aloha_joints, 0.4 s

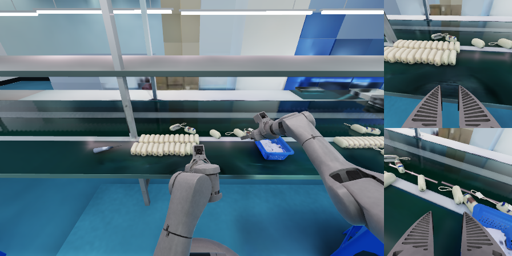R joints -32 -26 -13 -70 2 -50 30, 657 -307 93, 74 17 -65, 34 -93 14, 68. L joints 76 -17 29 -120 -11 62 48, 420 13 83, 79 8 -61, 10 -100 0, 38. Base. Camera -121 25 603, 86 0 -50, 0 -100 0
[1.326, -0.291, 0.511, -2.089, -0.192, 1.087, 0.834, 0.31, -0.561, -0.455, -0.235, -1.226, 0.040, -0.868, 0.519, 0.57, 0.000, 0.000, 0.000]

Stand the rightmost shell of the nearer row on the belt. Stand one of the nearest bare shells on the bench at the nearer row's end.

[1.326, -0.292, 0.511, -2.089, -0.192, 1.087, 0.834, 0.31, -0.561, -0.455, -0.235, -1.227, 0.041, -0.868, 0.519, 0.57, 0.019, 0.000, -0.001]
